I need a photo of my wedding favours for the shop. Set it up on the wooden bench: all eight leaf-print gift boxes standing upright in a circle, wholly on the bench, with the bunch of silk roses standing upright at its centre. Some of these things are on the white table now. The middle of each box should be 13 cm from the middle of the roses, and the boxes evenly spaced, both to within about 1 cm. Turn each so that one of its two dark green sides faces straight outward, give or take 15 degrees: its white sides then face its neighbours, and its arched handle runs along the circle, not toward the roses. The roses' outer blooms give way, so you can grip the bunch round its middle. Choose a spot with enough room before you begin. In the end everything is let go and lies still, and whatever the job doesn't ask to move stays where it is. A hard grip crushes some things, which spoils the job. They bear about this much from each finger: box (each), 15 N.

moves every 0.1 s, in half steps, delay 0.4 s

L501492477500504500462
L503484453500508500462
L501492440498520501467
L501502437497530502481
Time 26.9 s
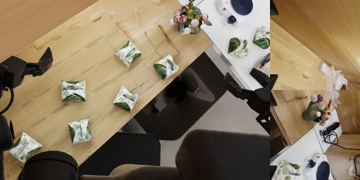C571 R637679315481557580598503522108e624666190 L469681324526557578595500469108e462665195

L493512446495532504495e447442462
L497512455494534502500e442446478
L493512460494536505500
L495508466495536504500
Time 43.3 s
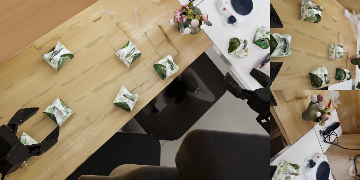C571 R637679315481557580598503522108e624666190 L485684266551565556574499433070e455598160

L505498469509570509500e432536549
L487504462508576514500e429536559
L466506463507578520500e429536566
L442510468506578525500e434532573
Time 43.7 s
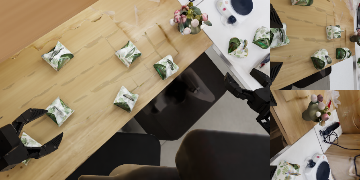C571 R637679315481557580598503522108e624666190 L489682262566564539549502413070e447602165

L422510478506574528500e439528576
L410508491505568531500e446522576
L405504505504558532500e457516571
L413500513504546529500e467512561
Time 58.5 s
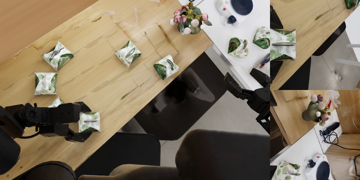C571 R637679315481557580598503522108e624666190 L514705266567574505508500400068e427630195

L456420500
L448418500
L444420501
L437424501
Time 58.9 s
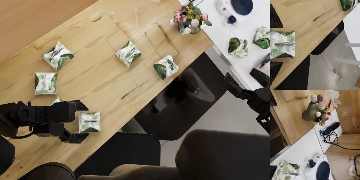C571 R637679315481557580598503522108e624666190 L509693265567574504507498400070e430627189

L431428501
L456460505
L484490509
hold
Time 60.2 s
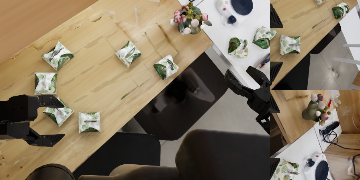C571 R637679315482557580598500522074e625666189 L494673264567574504507499400070e436626179

hold
hold
R501502502e502500499
R506502508501504502500e504500502
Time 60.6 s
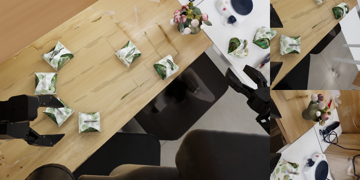C571 R637679315482557580598500522071e626666189 L494673264567574505507499400070e436626179

R512502513501508502500e507502507
R521502519501512502500e512502513
R525502524501516502500e516504518
R528504524500518503500e518504521
R529506523500518503500e520504525
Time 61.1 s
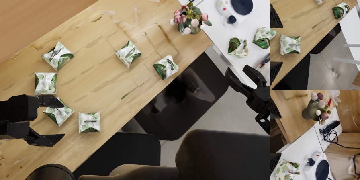C571 R639680317485557581598501517071e627666190 L494673264567574505508499400070e436626179

R534506523498518501500e522502526
R533508518497520502500e524502530
R533506515496520501500e524502530
R533506511493518500500e525500531
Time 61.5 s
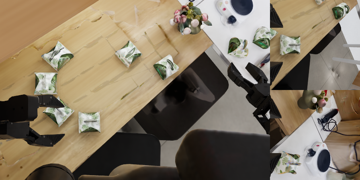C571 R644681321494557582600503506071e630666193 L494673264567574505508499400070e436626179

R530504508493516500500e525500531
R529500506493516497500e522500526
R527500503493514497500e518498524
R523498501495510496500e515498521
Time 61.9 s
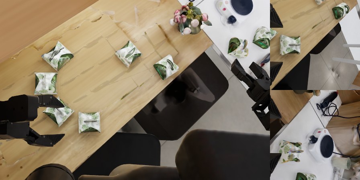C571 R651684324506561579599504490071e634666199 L494673264567574505508499400070e436626179

R520496500496510498500e513498515
R513496501496506498500e509498513
R510496500e506500508
R504496502e501500502
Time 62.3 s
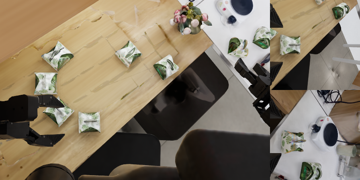C571 R655684323514565575598501481071e638666203 L494673264567574505508499400070e436626179

hold
hold
hold
hold
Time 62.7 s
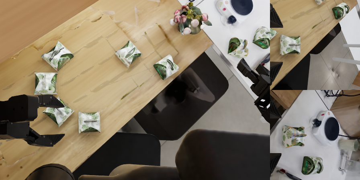C571 R657684323517566573598500478071e640666205 L494673264567574505508499400070e436626179

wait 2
R506516518
R511534536
R510542545
R507542544500496500500e534484513
R508542546e532484516
R511548542
R505546544
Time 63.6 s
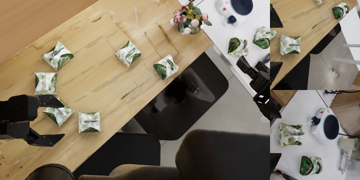C571 R659689329517566573597500478071e642664207 L494673264567574505508499400070e436626179

R504542546
R503536542498498501495
R504530536500498500495
R504520529500498500491
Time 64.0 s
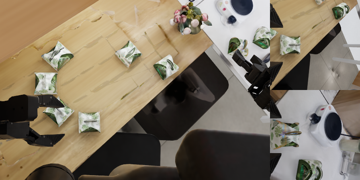C571 R662698339516565574598499479071e646663211 L494673264567574505508499400070e436626179

R500520520500498500491
R501508512502500499491
R497504502500500500491
R498500501500500500491
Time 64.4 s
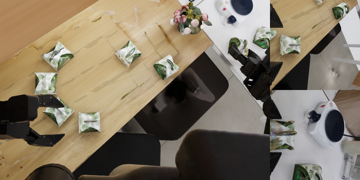C571 R663704346515566574598500480064e648663216 L494673264567574505508499400070e436626179

R498500501500500500491
R497482500500500500491
R497462500498500501495
R501426504501500502495
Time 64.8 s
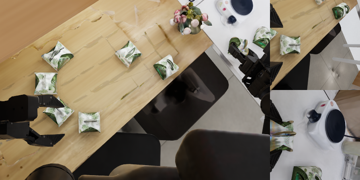C571 R663705347515565574598499480055e648663218 L494673264567574505508499400070e436626179

R504402505503500500495
R505432506503500498506
R505472506
hold
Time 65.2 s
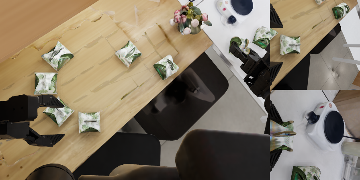C571 R662699346514567573598500480055e648663219 L494673264567574505508499400070e436626179

hold
R488468494500496500500
R473438487500492500500
R457442485504486499500
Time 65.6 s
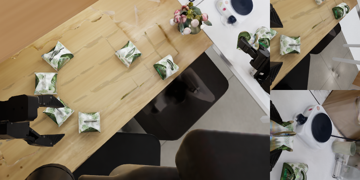C571 R663690347515566574598500480055e649662223 L494673264567574505508499400070e436626179

R445470478504480499500e526482468
R436496470500476500500e536474454
R440504469499478498500
R432506471499476498500
R428504473500476500500
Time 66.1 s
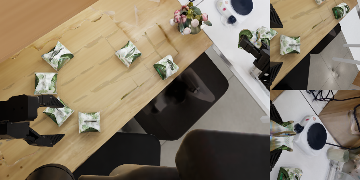C571 R653681344507565575600501491055e650661222 L494673264567574505508499400070e436626179

R432504475500476500500e527474476
R431504476499476498500e529472482
R431506476497476500500
R428504478498476501500
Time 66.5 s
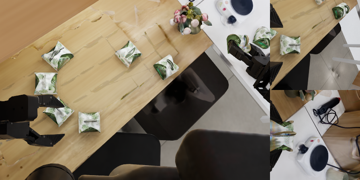C571 R640681338494565576600500508055e655657215 L494673264567574505508499400070e436626179

R430502482500476500500
R428502483500476500500
R428502483500476500500
R427500484500476500500
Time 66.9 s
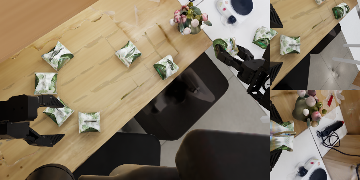C571 R626681334481566573597500525055e659653212 L494673264567574505508499400070e436626179

R427498488502476499500
R427498491502476499500
R427498491500476500500
R425498492500476500500
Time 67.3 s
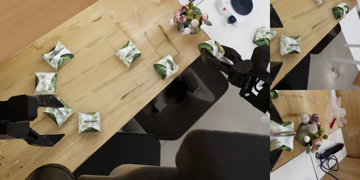C571 R611682330469566568591500541055e662651214 L494673264567574505508499400070e436626179

R426496494500476500500
R426496494500474500500
R429498497502476499500
R429500497502476499500
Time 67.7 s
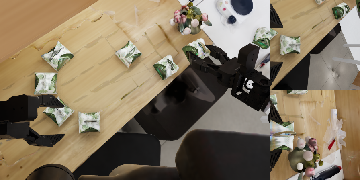C571 R596682328458566562583500556055e664649220 L494673264567574505508499400070e436626179

R426498497501476502500
R426498500501476502500
R424498501500476500500
R427496501500476500500
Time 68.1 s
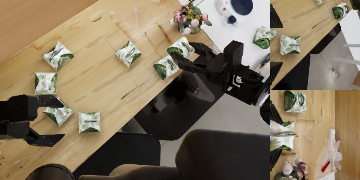C571 R580682327446566553570500571055e663649230 L494673264567574505508499400070e436626179

R427496501501476502500
R427498501501476502500
R425498502500476500500
R425496505502476499500
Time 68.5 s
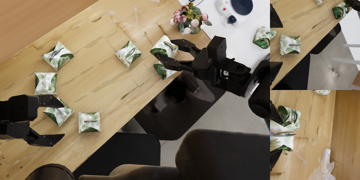C571 R567682326439566544558500581055e660649239 L494673264567574505508499400070e436626179

R425496505502476499500
R425496505501476502500
R426496507501476502500
R428500506500476500500
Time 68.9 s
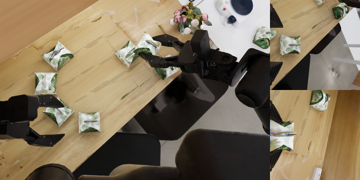C571 R552682327432566533543500590055e654649251 L494673264567574505508499400070e436626179

R428498506500476500500
R427498508502476499500
R427498508503476500500
R427500508501476502500
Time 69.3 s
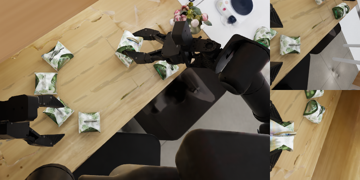C571 R535682327427566518525501597055e645648263 L494673264567574505508499400070e436626179

R430510509500478500500
R431516511502478499500
R441528508500478500500
R456536507500484500500
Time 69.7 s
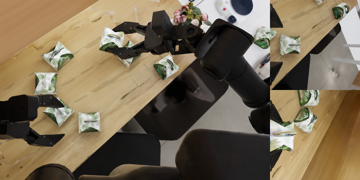C571 R520682329425565506508500600055e635645273 L494673264567574505508499400070e436626179

R471534504500490497500
R482530499499494498500
R488526501
R496528501
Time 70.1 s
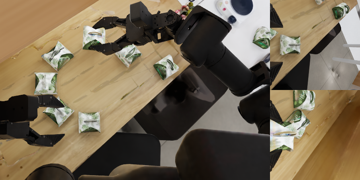C571 R510688331425565496495500600055e627643278 L494673264567574505508499400070e436626179

R495522496
R496518495
R495516496
R496516498
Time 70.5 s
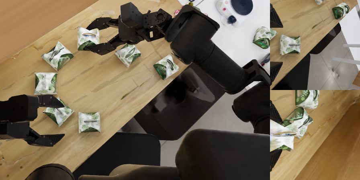C571 R508692331425566495493500600055e623644279 L494673264567574505508499400070e436626179

R496516498
R496516498
R496512495
R498506497
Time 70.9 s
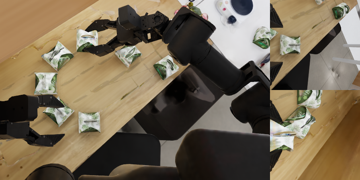C571 R507695331425566495493500600055e622645278 L494673264567574505508499400070e436626179

Re504494505
Re504492505
hold
hold
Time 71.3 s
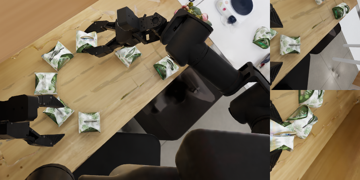C571 R507697331425566494493500600055e622645278 L494673264567574505508499400070e436626179

hold
hold
R499518498500496500500
R499534498500494500500
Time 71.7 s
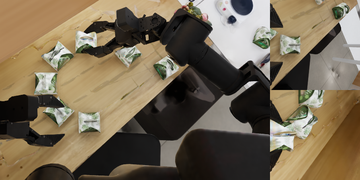C571 R507697331425566494493500600055e622645279 L494673264567574505508499400070e436626179

R499538498
R499532496
R499522496
R500518497
R498510497500498500515
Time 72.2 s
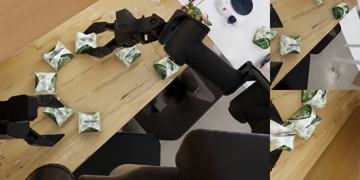C571 R507702331425566493490500600055e621645278 L494673264567574505508499400070e436626179

R498504497500498500515
R498498497500500500512
R499494498500500500505
R510474500
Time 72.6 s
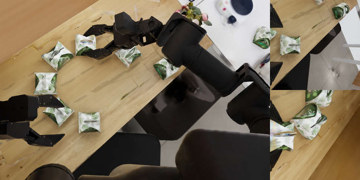C571 R507705331425566492490500599062e620646278 L494673264567574505508499400070e436626179

R524454502e531476512
R531434509e541468512
R537432507
R536426506
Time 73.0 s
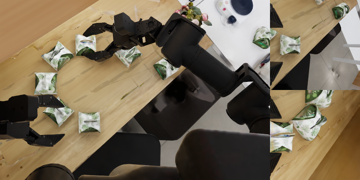C571 R508702330425565492490501599069e623645278 L494673264567574505508499400070e436626179

R537422507
R522450506
R506482505
hold
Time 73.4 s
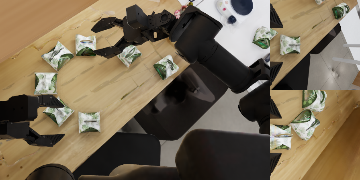C571 R515688331425566492490501599069e629640280 L494673264567574505508499400070e436626179

hold
R502500496503494498500e501492504
R509498491509480491500e500470517
R524498492515462484500e501442532
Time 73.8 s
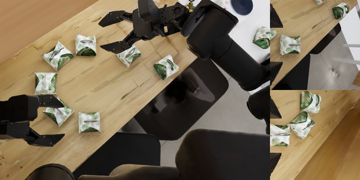C571 R517684332425565493490500599069e632636281 L494673264567574505508499400070e436626179

R552500497521450475500e503418538
R589508507526446464500e505404538
R623510520525446457500e508400531
R642506528520454453500e508404521
R632498532515466459500e507420513
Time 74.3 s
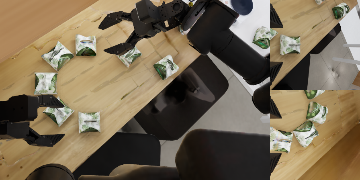C571 R524684328439576479459493591069e632625286 L494673264567574505508499400070e436626179

R590492526510480473500e505448506
R541496515505494489500e504478502
R509498506
hold
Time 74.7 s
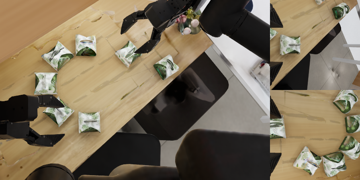C571 R549685332471592474432499573069e633611290 L494673264567574505508499400070e436626179

hold
hold
hold
R493520493500498500500
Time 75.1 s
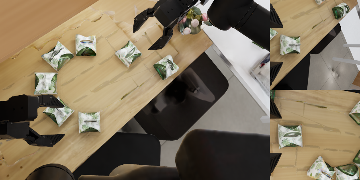C571 R553684333474593475431500572069e633607291 L494673264567574505508499400070e436626179

R482540486
R479556478499494498500
R482558479499494498500
R483556480
R484556482
R488548484499498498495
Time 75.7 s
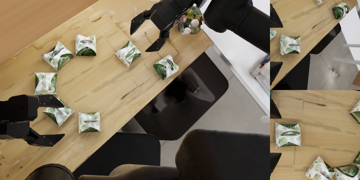C571 R549692331474593475429499570069e631610291 L494673264567574505508499400070e436626179

R491542484499498498495
R492532489500500500491
R493526490500500500491
R496514495500500500491
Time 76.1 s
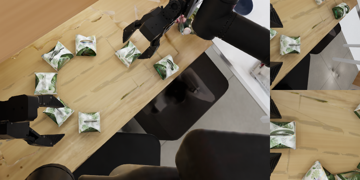C571 R547701329475593474428500569069e629614291 L494673264567574505508499400070e436626179

R499506496500500500491
R502504499500500500491
R502504499500500500491
R502474499499500498491
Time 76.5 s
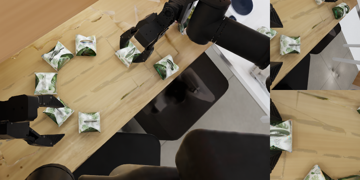C571 R545705327475593475428499569058e627617291 L494673264567574505508499400070e436626179

R502444499499500498495
R496452505501500502495
R496480505501500502495
R500498500500500500506
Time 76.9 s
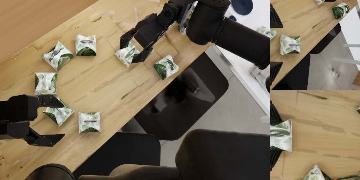C571 R546703326476593474428501569054e628615291 L494673264567574505508499400070e436626179

hold
R493498473
R488498447
R486498433500496500500
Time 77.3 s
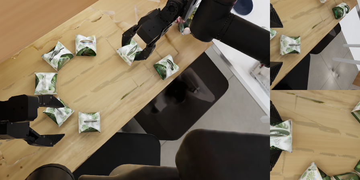C571 R546698327475593474428500569055e630613291 L494673264567574505508499400070e436626179

R488498432
R486498433500496500500
R488500432
R486500433500496500500
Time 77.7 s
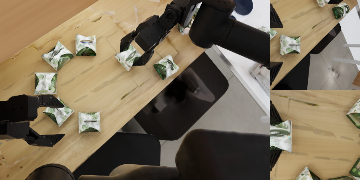C571 R544698319475593474428500569055e632613290 L494673264567574505508499400070e436626179

R487498431
R488498432
R488500432498496501500
R488500432
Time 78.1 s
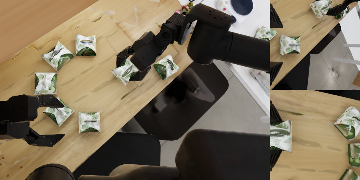C571 R541698305476594474426500568055e635612289 L494673264567574505508499400070e436626179

R487502431
R487506431500496500500
R487510431
R490518445
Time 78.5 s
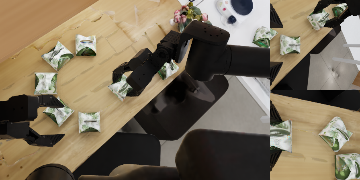C571 R538698292476593474425499567055e635613289 L494673264567574505508499400070e436626179

R493524460
R498526480
R500524490
R499520496
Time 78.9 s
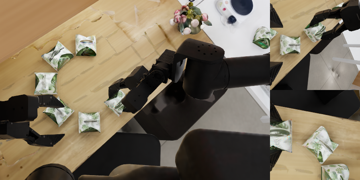C571 R535700280476593474424499565055e634615289 L494673264567574505508499400070e436626179

R498516497
R499508498500498500516
R500504500500500500516
R500498500500500500512
